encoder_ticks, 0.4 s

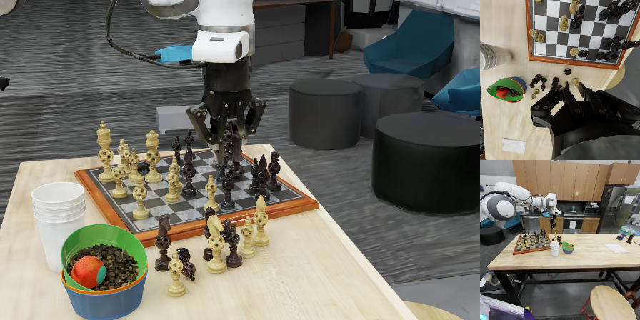R joints -14 42 -8 -57 6 101 37, 720 -242 154, 0 0 -100, 85 53 0, 31. Camera 748 -1204 496, -1 94 -34, 100 1 0
1888,2528,1958,1400,2113,3196,2465,31

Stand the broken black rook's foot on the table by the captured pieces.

1889,2523,1956,1389,2113,3200,2465,31
